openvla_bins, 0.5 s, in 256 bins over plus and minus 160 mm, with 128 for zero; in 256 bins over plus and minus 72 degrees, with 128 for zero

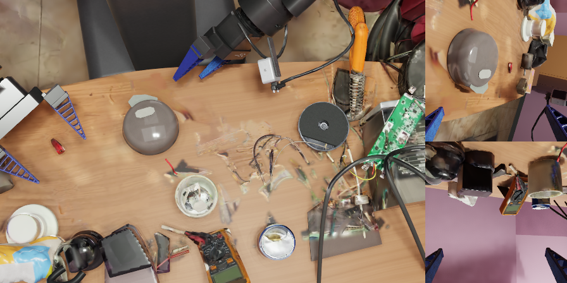R -257 25 881, 62 70 36, 70 -70 15, 103. L -38 -120 965, -67 62 41, -41 14 -90, 102. Camera 1047, 0 -21 -98

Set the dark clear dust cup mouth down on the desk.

done
